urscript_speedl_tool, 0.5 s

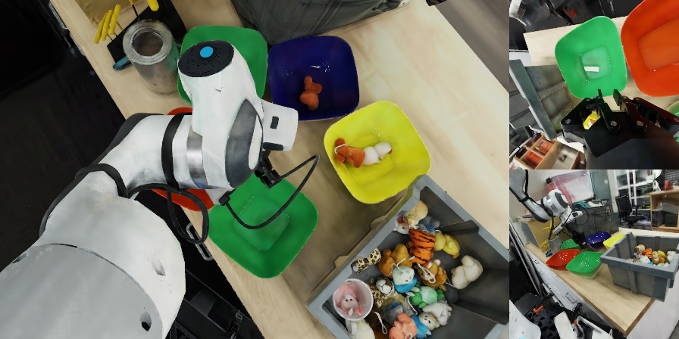R 20 732 127, 22 94 -26, -52 34 79, 32. Camera 863, 0 98 19, 100 0 0

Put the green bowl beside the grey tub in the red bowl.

speedl(in_tool([-0.036, -0.027, 0.005, 0.00, 0.25, 0.65]), a=5)
rq_move(161)
